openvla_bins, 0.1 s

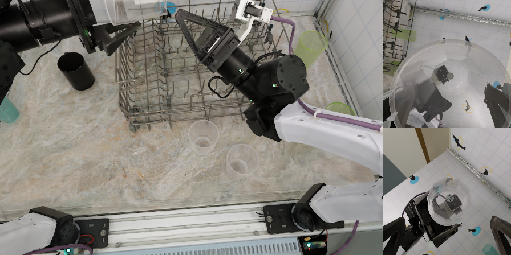R -14 -181 406, -76 -58 -30, -7 -39 92, 96. L -99 -200 383, 86 -41 30, -1 -60 -80, 81. Camera 686, 0 -44 -90

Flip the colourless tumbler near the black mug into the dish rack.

121 122 126 128 127 127 255 128 128 128 128 128 128 163
